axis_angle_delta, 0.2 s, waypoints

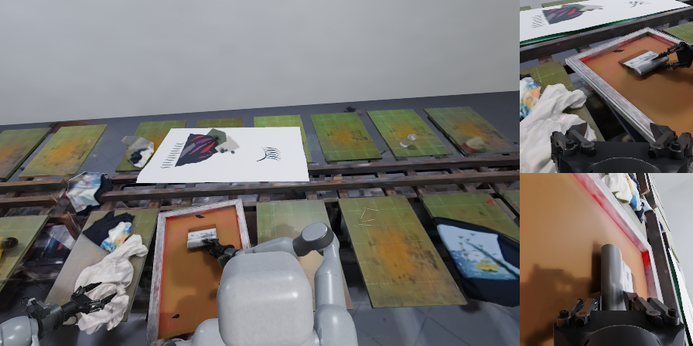R 547 241 24, 56 71 -43, 55 7 83, 32. L 293 565 183, 68 -41 -60, -52 -86 0, 89. Camera -114 -34 1176, 70 -3 -71, -7 -100 -3

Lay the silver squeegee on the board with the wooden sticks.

right position: 0.0 -0.2 0.4; rotation: -0.75 0.33 -0.57 0.4; gripper: 0.0
